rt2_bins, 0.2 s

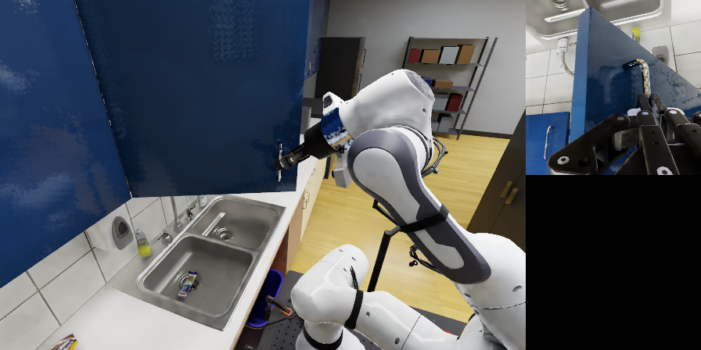R 173 -73 672, 73 -20 -65, 26 97 -1, 8. Camera -6 497 969, 33 -81 -48, -93 -37 0

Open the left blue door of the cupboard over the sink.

0 127 130 128 129 128 127 254
